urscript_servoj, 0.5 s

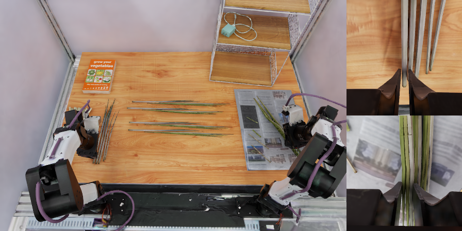R joints -36 87 49 -39 -23 -55, 247 -440 36, 41 18 -90, 38 -93 -1, 14. L joints 16 71 35 -41 5 18, 188 353 25, 24 -3 -97, -5 -100 2, 6. Camera -168 8 960, 50 2 -86, 2 -100 -2
servoj([-0.6253, 1.5150, 0.8629, -0.6883, -0.4079, -0.9596]) # right
rq_move(213) # right
servoj([0.2846, 1.2441, 0.6186, -0.7240, 0.0919, 0.3165]) # left
rq_move(236) # left

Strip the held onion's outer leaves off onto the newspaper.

servoj([-0.6253, 1.5150, 0.8588, -0.6883, -0.4079, -0.9596]) # right
rq_move(223) # right
servoj([0.2852, 1.2524, 0.6163, -0.7025, 0.0857, 0.3191]) # left
rq_move(244) # left
